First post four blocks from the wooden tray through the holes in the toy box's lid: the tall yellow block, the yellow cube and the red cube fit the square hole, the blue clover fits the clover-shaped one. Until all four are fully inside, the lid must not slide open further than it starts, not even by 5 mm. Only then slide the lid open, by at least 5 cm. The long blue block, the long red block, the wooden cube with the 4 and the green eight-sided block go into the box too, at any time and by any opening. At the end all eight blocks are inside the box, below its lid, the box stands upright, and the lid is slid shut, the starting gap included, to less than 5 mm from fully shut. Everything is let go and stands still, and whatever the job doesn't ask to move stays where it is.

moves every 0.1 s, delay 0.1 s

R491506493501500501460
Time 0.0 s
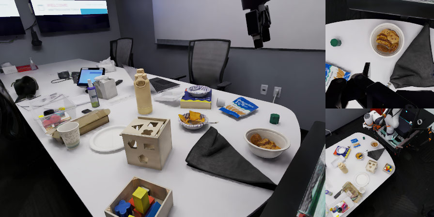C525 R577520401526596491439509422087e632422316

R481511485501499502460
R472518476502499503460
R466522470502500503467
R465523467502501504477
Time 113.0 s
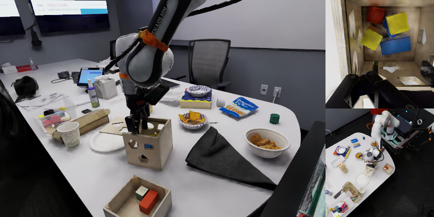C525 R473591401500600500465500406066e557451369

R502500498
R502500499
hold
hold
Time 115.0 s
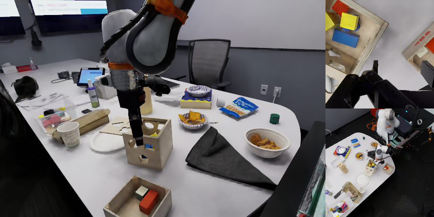C525 R477577369503600499522498402066e566438359

R498507457500471503500
R497510457500472503500
R496512457500472503500
R495510470500480503500
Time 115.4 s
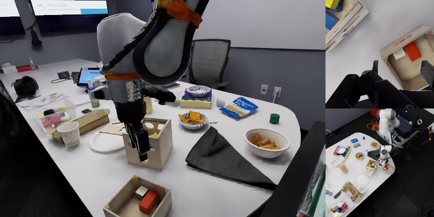C525 R478580355503600500548499412066e565437356

R494516471499480503500
R492521472499479503500
R491521477498483503500
R490526478498484503500
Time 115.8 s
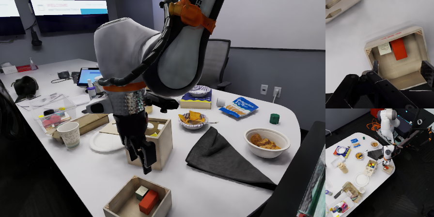C525 R480582347503600502562500422066e564438354

R489528482498485502500
R489528485498486502500
R488525489498489502500
R486523494498491503500
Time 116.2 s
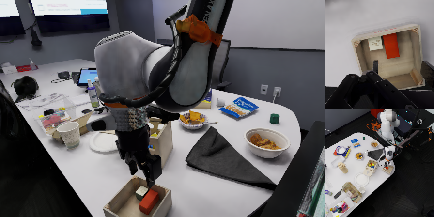C525 R481589341503600502574499433066e560441354

R485521498498493503500
R485519500498495503500
R484518500499495502500
R484518500499496502500
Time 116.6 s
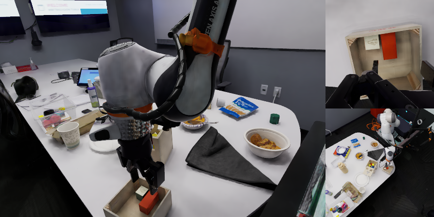C525 R482593339503600501577499437066e558443355

R483518499499496502500
R484518499499496502500
R484515499498496503500
R484512500498497503500
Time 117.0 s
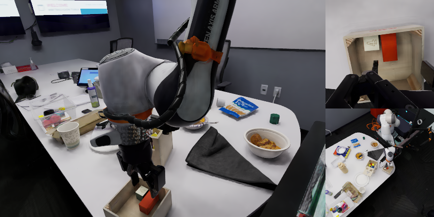C525 R482595339503600502579498438066e556445355

R484510501499498503500
R484508501499498503500
R484508501499498503500
R484508501499498502500
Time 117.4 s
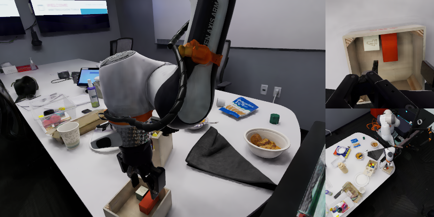C525 R482596339503600501579499439066e555446355

R487508501
R491506500
R495504499
R498501499
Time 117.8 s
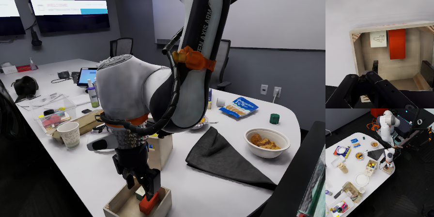C525 R478598339501600501580499440066e554448355

hold
R501498500
R502497500
R502498500
R502498500
R502498500
R502498500
R502498500
R502498500
R505506501500495500500
R507514502500490501500
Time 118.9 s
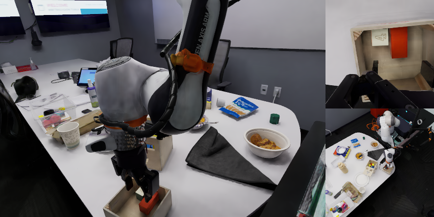C525 R477599339501600500581499441066e553449355

R507514502500491501500
R505519501500493501500
R502521500500496501500
R500522499
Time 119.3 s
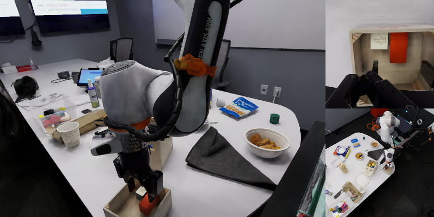C525 R479601340501600501584499446066e553449356

R499519498
R498517499
R496516499
R495514500
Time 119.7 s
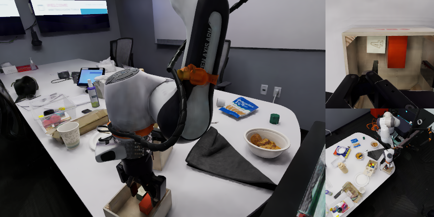C525 R480605340501600501585499448066e551451355

R495515500
R495516500500500500500
R496516500
R495514499
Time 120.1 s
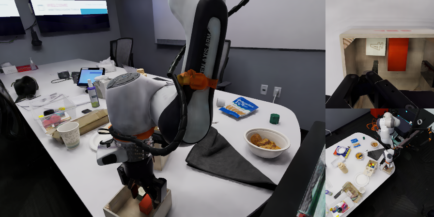C525 R481608340501600500586499448066e550453355

R495511500
R495509500
R495507500
R495507500
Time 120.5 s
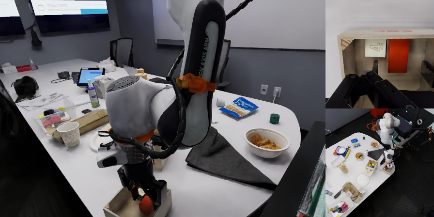C525 R481609340502600500585499448066e549454356

R496507500
R496507500
R497505499
R498503499
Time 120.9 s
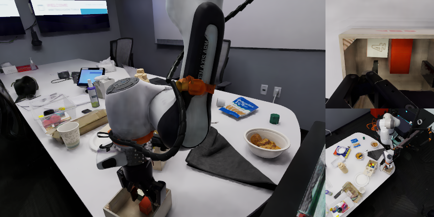C525 R480610340501600501586499449066e548455356

hold
hold
hold
hold
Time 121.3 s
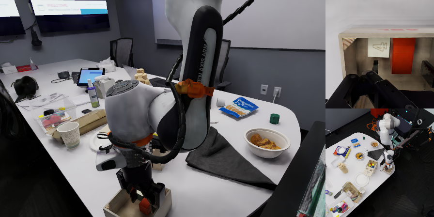C525 R479611340501600500586499448066e548456356

hold
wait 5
R501499500500500500460
R501499500500500500460
R501499500500500500460
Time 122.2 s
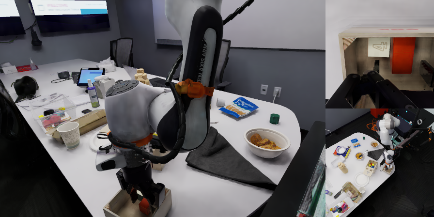C525 R479611339501600500585499448062e548456356

R501499500500500500460
R501499500500500500460
R501499500500500500467
R501499500500500500471
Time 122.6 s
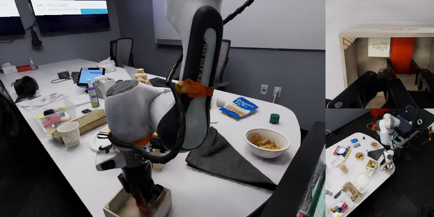C525 R479611339501600500585499448029e548456356

R501499500500500500471
R501499500500500500471
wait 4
R503487500
R504475500500500499490
R503460500
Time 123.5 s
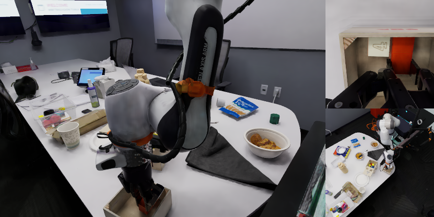C525 R479611340501600501585499448029e548456356

R504449500
R506442502500499497490
R508441504499498497490
R509444508499497497490
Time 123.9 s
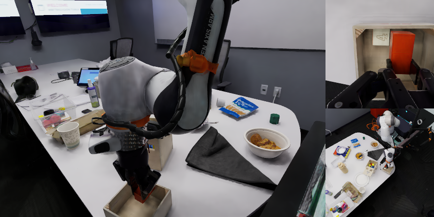C525 R478597340500600502585501448029e555447356

R510449513499496497490
R511455520498495497490
R511459526498495497490
R510465533498494497490
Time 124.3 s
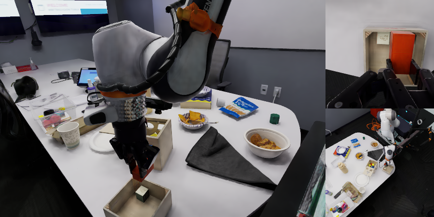C525 R479582344500600503587501450029e564438355

R510469537498494498490
R509475540497494498490
R508480541497494498490
R506485534497495498490
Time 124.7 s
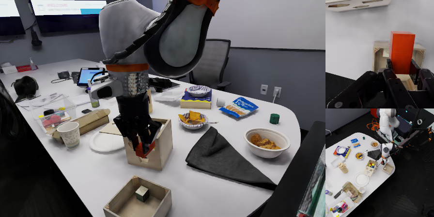C525 R481573357501600503589501454029e571433357

R505488534497495498490
R504490535496494498490
R502490538496494499490
R501490542496494499490
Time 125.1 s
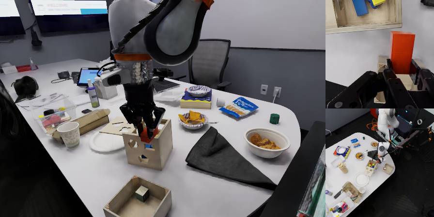C525 R483571369501600504591501458029e574432359

R499491544496495499490
R499493541496495499490
R497495528496496499490
R495500523496496499490
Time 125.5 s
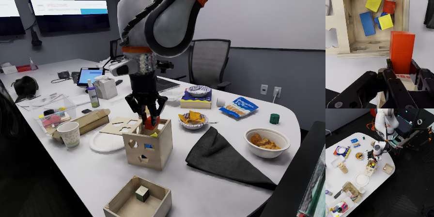C525 R485569383501600504592501461029e576432362

R493505518496496499490
R492507518496496500490
R492509517496497500490
R492512514496497500490
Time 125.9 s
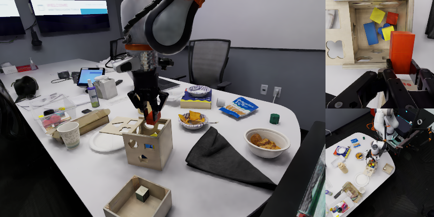C525 R485568388501600505593501463029e577432364

R491514510496497500490
R490515507496497500490
R489515506496497500490
R489515506497498501490
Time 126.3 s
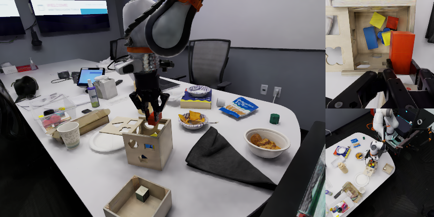C525 R486571391502600504593500463029e576434366

R489515507497498501490
R489513506498497501490
R489510505498497501490
R488507504498497501490
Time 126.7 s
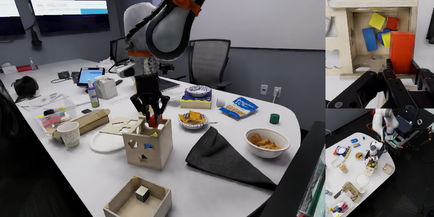C525 R486573391502600503593499464029e575435367

R488506504498498501490
R488505504498498501490
R489505504498498501490
R490505503
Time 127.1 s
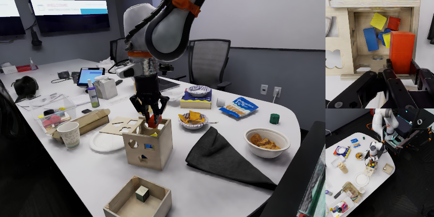C525 R486574392502600503593499464029e575435368

R493505502
R497503501
hold
R502499500
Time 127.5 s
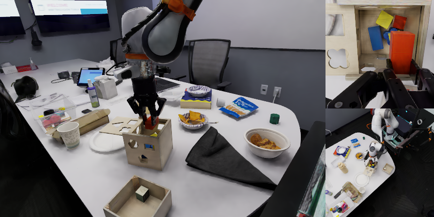C525 R483575392501600501594500465029e573438370

R502497500
R503497500
R502497499
R503497499
R502497499
R503498499
R503498499
R503498499
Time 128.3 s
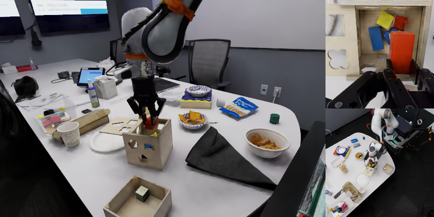C525 R483576393501600501594500465029e573438370

R502498499
R502498499
R502499499
R502500499
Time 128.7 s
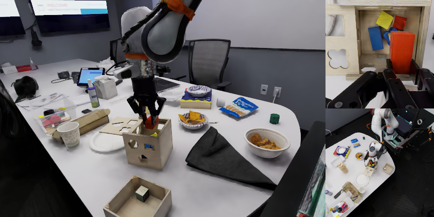C525 R483575393501600501594499465029e573438370

R502500499
R502501499
hold
hold
hold
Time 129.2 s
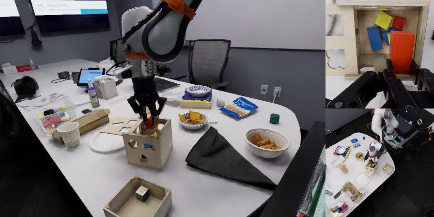C525 R484575392501600501594499466029e573438370

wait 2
R497512501
R496521502
R495524503500500502490
R494529503
R493530502
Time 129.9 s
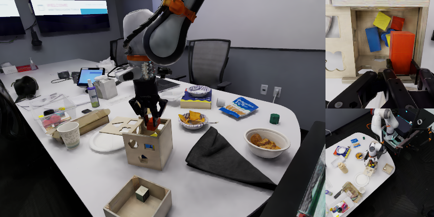C525 R484577393501600500594499465029e573438371

R493529501
R492526500
R491521501
R491519501
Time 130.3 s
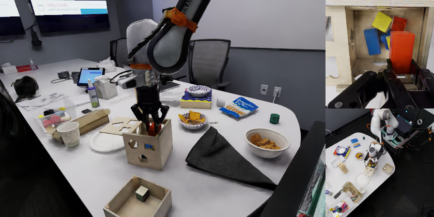C525 R485583393501600500594499466029e571441373

R491518502
R491518502
R492519502501501500490
R492517502
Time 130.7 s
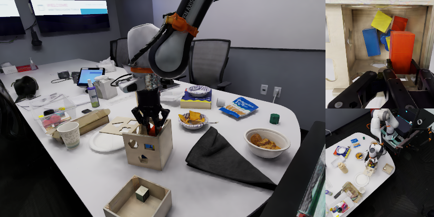C525 R485586392501600500594499466029e570442373

R491514503
R490512503
R490511504
R490510503
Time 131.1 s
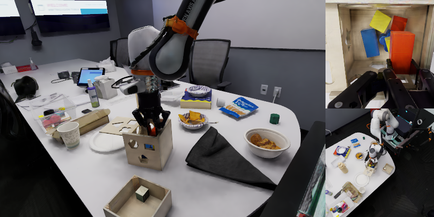C525 R486587392501600499594499466029e569443374

R490510503
R490509502
R493507502
R495504502
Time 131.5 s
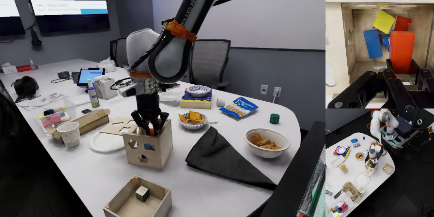C525 R484589392501600501594499465029e568445374

R498501502
hold
R501498500
R502498499
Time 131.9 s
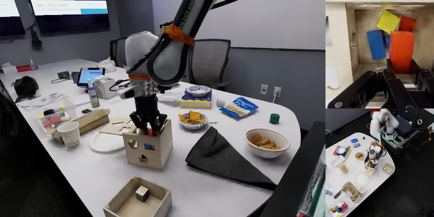C525 R483590393501600501594500465029e567446375

R502498499
R502498499
R502498499
R502498499
R502498499
R502498499
R502498499500499500514
R502498499500499500507
R502498499500499500507
